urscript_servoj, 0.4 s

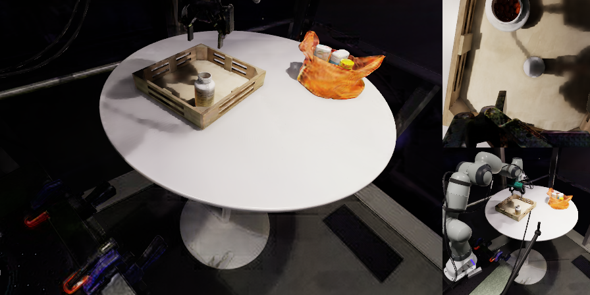R joints 7 34 1 -87 0 119 -9, 694 98 136, 0 0 -100, -31 95 0, 88. Camera 229 -355 416, 53 42 -73, 66 -74 6
servoj([0.1263, 0.5888, 0.0162, -1.5239, 0.0045, 2.0797, -0.1586])
rq_move(0)

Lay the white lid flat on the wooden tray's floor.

halt
